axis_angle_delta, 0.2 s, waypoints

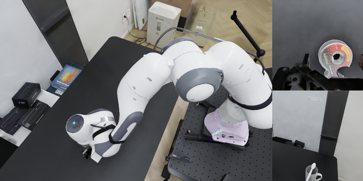R 547 361 35, -4 0 -100, 16 99 -1, 88. Camera 281 455 944, 21 -47 -86, -91 -41 0

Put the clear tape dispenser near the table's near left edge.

position: 1.0 0.7 -2.0; rotation: -0.03 -0.92 -0.38 2.4; gripper: 8.8
